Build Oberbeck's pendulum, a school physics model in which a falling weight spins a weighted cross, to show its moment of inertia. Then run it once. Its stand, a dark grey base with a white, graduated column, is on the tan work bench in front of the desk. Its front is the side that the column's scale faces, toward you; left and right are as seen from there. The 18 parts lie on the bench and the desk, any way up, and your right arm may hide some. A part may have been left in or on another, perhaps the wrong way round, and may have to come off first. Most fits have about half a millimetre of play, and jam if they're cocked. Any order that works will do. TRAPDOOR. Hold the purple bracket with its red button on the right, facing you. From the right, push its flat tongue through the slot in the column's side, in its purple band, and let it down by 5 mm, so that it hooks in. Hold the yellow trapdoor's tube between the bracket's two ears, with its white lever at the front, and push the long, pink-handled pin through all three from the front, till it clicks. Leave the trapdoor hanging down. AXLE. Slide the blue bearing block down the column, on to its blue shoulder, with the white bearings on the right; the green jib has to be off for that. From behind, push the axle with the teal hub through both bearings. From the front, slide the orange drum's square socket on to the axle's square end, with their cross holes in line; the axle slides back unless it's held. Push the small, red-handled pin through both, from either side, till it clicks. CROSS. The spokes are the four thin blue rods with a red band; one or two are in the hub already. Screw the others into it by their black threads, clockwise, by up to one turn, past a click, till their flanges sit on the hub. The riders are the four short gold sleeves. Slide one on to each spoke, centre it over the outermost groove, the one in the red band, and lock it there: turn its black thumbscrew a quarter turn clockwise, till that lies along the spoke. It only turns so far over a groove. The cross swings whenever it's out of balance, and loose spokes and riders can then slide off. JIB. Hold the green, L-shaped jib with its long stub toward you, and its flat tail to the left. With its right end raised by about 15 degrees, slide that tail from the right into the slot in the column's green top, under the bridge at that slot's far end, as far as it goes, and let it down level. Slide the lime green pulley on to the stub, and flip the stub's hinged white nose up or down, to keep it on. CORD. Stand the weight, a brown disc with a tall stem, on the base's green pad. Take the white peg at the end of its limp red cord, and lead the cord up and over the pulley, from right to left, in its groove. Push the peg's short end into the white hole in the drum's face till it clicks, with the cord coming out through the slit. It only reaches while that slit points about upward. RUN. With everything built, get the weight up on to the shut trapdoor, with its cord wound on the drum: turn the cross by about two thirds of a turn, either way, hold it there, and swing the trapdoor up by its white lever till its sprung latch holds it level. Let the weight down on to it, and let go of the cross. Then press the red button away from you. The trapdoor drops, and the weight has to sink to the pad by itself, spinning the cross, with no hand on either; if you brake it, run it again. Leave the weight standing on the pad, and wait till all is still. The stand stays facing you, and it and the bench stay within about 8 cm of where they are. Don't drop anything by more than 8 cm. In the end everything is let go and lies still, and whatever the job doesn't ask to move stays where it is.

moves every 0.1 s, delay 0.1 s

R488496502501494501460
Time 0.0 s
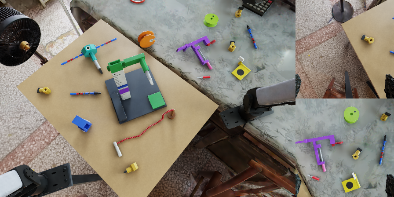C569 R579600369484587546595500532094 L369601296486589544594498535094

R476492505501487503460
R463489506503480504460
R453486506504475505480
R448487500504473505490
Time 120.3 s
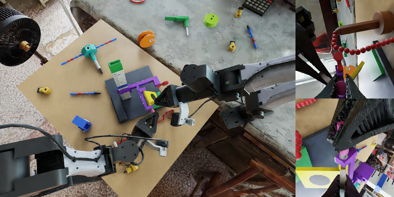C569 R502649302421561497442423475005 L504655294555519581478597492010

L460488537504476499491
L457487539504475499491
L455487541504474499491
L452487542505472499491
L450487544505471499491
L447486546505470499491
L445486547505468499491
L445486547505468499491
L445486547505468499491
L445486547505469499491
L445486547505468499491
L445486547505468499491
L445486547505468499491
L445486547505468499491
L445486547505468499491
L445486547505469499491
L445486547505468499491
L445486547505468499491
L445486547505468499491
L445486547505468499491
L500500500500500500491
hold
L498499502
L498499503
L495498504501496500491
L493497506501494500491
L491497509501493500491
L488496512502492500491
L486496514502490500491
L483496517502489500491
L481495520502488500491
L478495523502486500491
L476494525503485500491
L473493528503484500491
L473493528503484500491
L471492530503482499491
L468491531503481499491
L465490533503479499491
L463489535504478499491
L460489536504477499491
L458488538504475499491
L455488540504474499491
L453487541504473499491
L450487543505471499491
L448487545505470499491
L445486546505469499491
L445486546505469499491
L443486548505467499491
L443486548505467499491
L443486548505467499491
L443486548505467499491
L443486547505467499491
L443486548505467499491
L443486548505467499491
L443486548505467499491
L443486547505467499491
L443486548505467499491
L443486548505467499491
L443486547505467499491
L443486547505467499491
L443486547505467499491
L500500500500500500491
hold
L498499503
L497499504
L495498505501497500491
L493497507501495500491
L491496510501493500491
L488496513502492500491
L486495515502491500491
L483495518502489500491
L481495521502488500491
L478494524502487500491
L475493526503485500491
L473493529503484499491
L473493529503484499491
L470492530503482499491
L468491532503481499491
L465490534504480499491
L462489536504478499491
L460488537504477499491
L458488539504475499491
L455487541504474499491
L452487542505473499491
L450487544505471499491
L447486546505470499491
L445486547505469499491
L445486547505469499491
L445486547505469499491
L445486547505469499491
L445486547505469499491
L445486547505469499491
L445486547505468499491
L445486547505468499491
L445486547505468499491
L445486547505468499491
L445486547505468499491
L445486547505468499491
L445486547505468499491
L445486547505468499491
L500500500500500500491
hold
L498499503
L497499503
L495498505501496500491
L493497507502494500491
L490496510502493500491
L488496513502492500491
L486495515502490500491
L483494518502489500491
L480494521503487500491
L478493524503486499491
L475493526503485500491
L473492529503483500491
L473492529503483500491
L470492530503482499491
L467491532504481499491
L465490534504479499491
L462489536504478499491
L460488537504476499491
L457488539504475499491
L455487541505474499491
L452487542505472499491
L450487544505471499491
L447486546505470499491
L445486547505468499491
L445486547505468499491
L445486547505468499491
L445486547505468499491
L445486547505468499491
L445486547505468499491
L445486547505468499491
L445486547505468499491
L445486547505468499491
L445486547505468499491
L445486547505468499491
L445486547505468499491
L445486547505468499491
L445486547505468499491
L500500500500500500491
hold
L498499503
L497499504
L495498505501496500491
L493497507502494500491
L491497510502493500491
L488496513502492500491
L486495515502490500491
L483494518502489500491
L481494521503488500491
L478493524503486500491
L476493526503485500491
L473492529503484499491
L473492529503484499491
L470491531503482499491
L468491532504481499491
L465490534504479499491
L463489536504478499491
L460488537504477499491
L458488539504475499491
L455487541505474499491
L453487542505473499491
L450486544505471499491
L447486546505470499491
L445486548505468499491
L445486547505469499491
L445486547505469499491
L445486547505469499491
L445486547505469499491
L445486547505468499491
L445486547505468499491
L445486547505468499491
L445486547505468499491
L445486547505468499491
L445486547505468499491
L445486547505468499491
L445486547505468499491
L445486547505468499491
L500500500500500500491
hold
L498499503
L497499504
L495499506500497500491
L492499509501495500491
L489498511501494500491
L487498514501493500491
L484498516501491500491
L482497519501490500491
L479497521501488500491
L477497523501487500491
L475496525502486500491
L472496527502484500491
L472496527502484500491
L469496529502482500491
L467496531502481500491
L466495532502481500491
L467495532502481500491
L467496532502481500491
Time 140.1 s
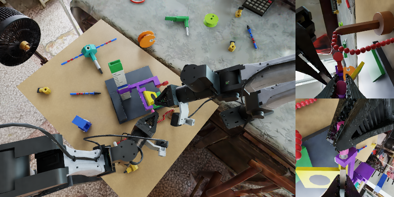C569 R502649302421561497442423475006 L504655294556519580478597492010

L467496532502481500491
L467495532502481500491
L467495532502481500491
L467496532502481501491
L467496531502481500491
L467496531502481500491
L467495532502481500491
L467495532502481500491
L467495532502481500491
L467496532502481501491
L467495531502481501491
L467495532502481500491
L467496532502481500491
L467495532502481500491
L467495532502481501491
L467495532502481500491
L467495532502481500491
L467495532502481500491
L467495532502481501491
L467495532502481501491
L467495532502481501491
L467495532502481501491
L467495532502481501491
L466496532502481501491
L467495532502481501491
L466495532502481501491
R498497502501500501514 L474496525502485500491
R496493504502501502514 L482497518501489500491
R497492503502500502509 L489498511501494500491
R496487502501500505500 L496499505500498500491
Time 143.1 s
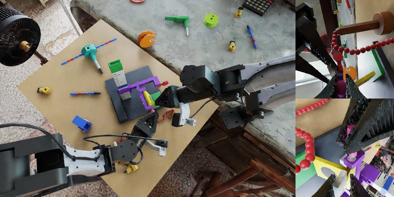C569 R504652302424565497438426475018 L504655294556519580478597492010

R497483501501499506500 L496499505
R498480499501498507500 L496499506
R500476499501498508500 L495499506
R502474498501498508500 L495499506
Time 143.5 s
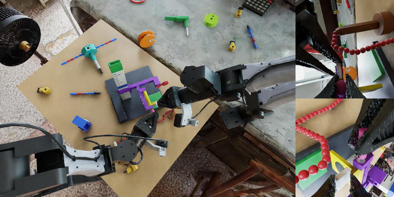C569 R507652302426567496436427475018 L504655294556519580479597492010

R501469499501498509500 L496499506500497500516
R500464499501498510500 L495499506500497500516
R505464499500498509540 L496499506500497500513
R509463499498499507540
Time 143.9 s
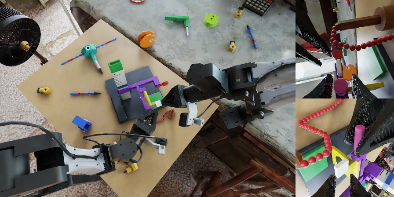C569 R511648301425566496436427476037 L503655297554519582479597491024

R512460504494502506523 L501499496501497501500
R513457508490505505500 L501499496502494502500
R507457509488506505500 L501499497502491503500
R502461507487506505500 L503499496502490504500
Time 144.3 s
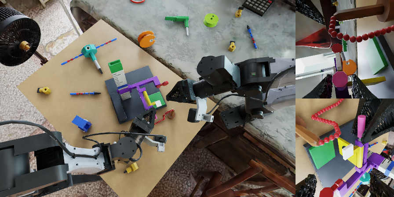C569 R518643305427568498433428484060 L501654298549518585479597492024

R498467505487505504500 L504500496502490504500
R497469506488506504500 L502504497502489505500
R497463510486509506500 L501506497502489506500
R497459514483512506500 L501505497502488506500
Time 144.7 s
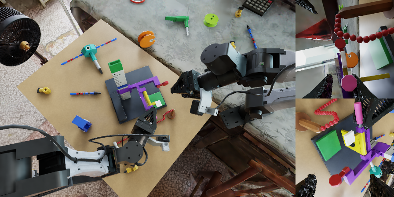C569 R521640308431572497428431499060 L501653298540517590477597492025

R498458516481514506500 L501504497502488506500
R498458515480514506500 L501504496501488506500
R499462513480514506500 L500505496501488506500
R499463513480514506500 L500505496501488505500
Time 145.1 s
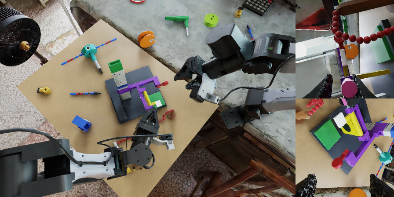C569 R524634316432573497429435526060 L501653298529516595474596492025

R499463512480514506500 L500505496502488505500
R498463513480514507500 L499505495502488505500
R498463513480514507500 L499505495502488506500
R498464514480514507500 L499505495502488506500
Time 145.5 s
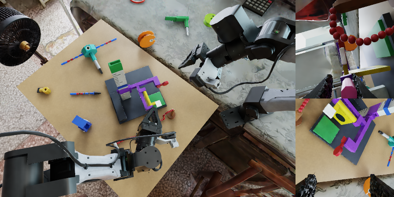C569 R527629321433574496435444551060 L501653298517514597472596491025

R498463514481515508500 L499505495502488506500
R498464514481515509500 L499504495502488506500
R499464514481515509500 L499504494501491505500
R499464515481515510500 L499505494501495504500
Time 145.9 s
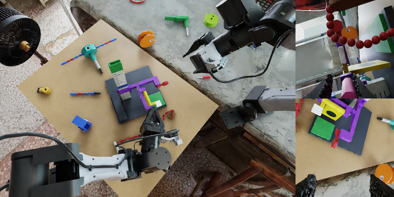C569 R529624326433574495445455571060 L501653298508513599470595489025

R499464515482515510500 L499505494500497503500
R499465515483515511500 L500505495500498503500
R500465515483514511500 L500505495500499503500
R500466516483515512500 L502503495
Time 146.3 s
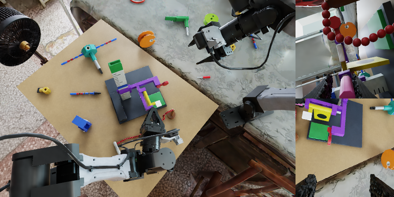C569 R532620332431572494461470587060 L500653298504513599470595489025

R501468518485515512500 L502503496
R501471519486515512500 L502501498
R502475521488514512500 L501500500
R501477521490513512500
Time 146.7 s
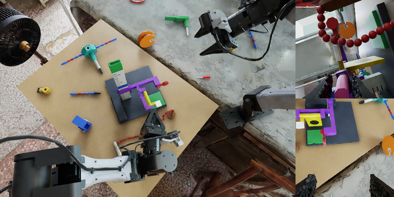C569 R536616339427569496483488598060 L500654297504513599468594489025

R499479517494509511500
R496482513497506511500
R495485511499504510500
R496487510499504510500
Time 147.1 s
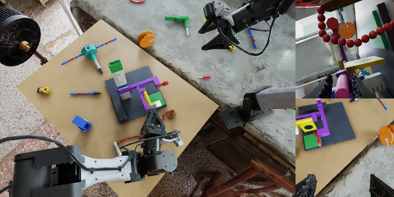C569 R538616342425567498493496600060 L500654297504513599468594489025

R496491509499503509500
R496494509499503509500
R496495509500502508500
R496495511501502508500
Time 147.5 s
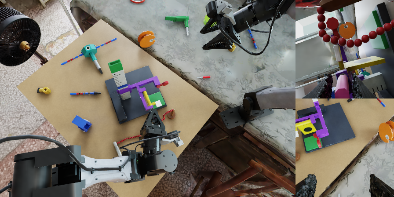C569 R540618343425566498499502600060 L500654297504513599468594489025

R494492511503501509500
R493490510504500509500
R492487510505500508500
R492486510506499508500
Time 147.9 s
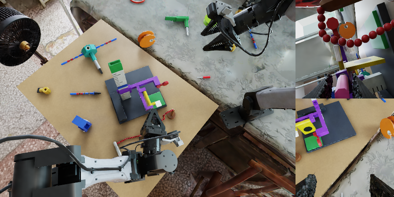C569 R541619343424565497501505600060 L500654297504513599468594489025

R492486510506499508500
R492486510506499508500
R493487509506499507500
R494490507505499505500
